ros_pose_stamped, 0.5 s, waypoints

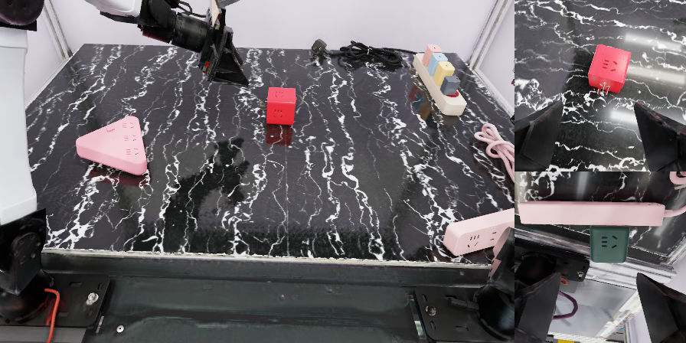R 123 -398 133, 10 5 -99, 31 -95 -2, 87. L 447 54 117, 20 -90 -39, -98 -22 2, 83. Camera -201 4 464, 71 1 -70, 3 -100 1
right_pose: {position: {x: 0.1233, y: -0.3982, z: 0.1335}, orientation: {x: -0.986, y: -0.158, z: -0.054, w: 0.019}}
right_gripper: {position: 0.0865}
left_pose: {position: {x: 0.4475, y: 0.0545, z: 0.1171}, orientation: {x: 0.653, y: -0.516, z: 0.428, w: 0.351}}
left_gripper: {position: 0.0829}

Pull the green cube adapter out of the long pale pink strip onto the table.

right_pose: {position: {x: 0.1092, y: -0.4158, z: 0.0933}, orientation: {x: -0.987, y: -0.150, z: -0.054, w: 0.018}}
right_gripper: {position: 0.0872}
left_pose: {position: {x: 0.4474, y: 0.0545, z: 0.1171}, orientation: {x: 0.654, y: -0.516, z: 0.428, w: 0.352}}
left_gripper: {position: 0.0837}
